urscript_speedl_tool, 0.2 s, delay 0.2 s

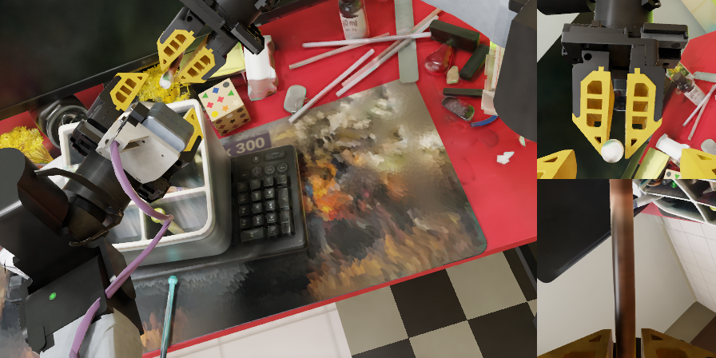R -224 453 416, -82 41 -40, 56 74 -37, 10. L -224 435 357, 45 8 89, 60 71 -37, 49. Camera 735, -22 84 49, 97 26 0

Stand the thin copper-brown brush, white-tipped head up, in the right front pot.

speedl(in_tool([0.000, 0.000, 0.000, 0.00, 0.00, 0.00]), a=5) # right
rq_move(255) # right
speedl(in_tool([-0.002, 0.001, 0.026, -0.01, 0.02, 0.00]), a=5) # left
rq_move(120) # left
